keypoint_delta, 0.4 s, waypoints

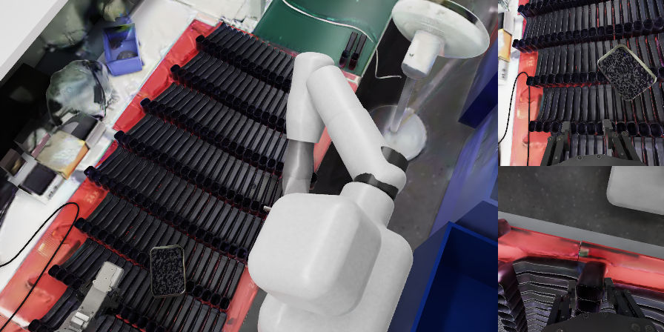R 92 1326 436, -3 96 28, -26 26 -93, 36. L -321 1122 203, 6 79 61, 87 26 -41, 42. Camera 1379, 0 91 41, 100 0 0

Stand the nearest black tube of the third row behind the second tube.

R496495501495510465514491532 L500500500504501498496499502
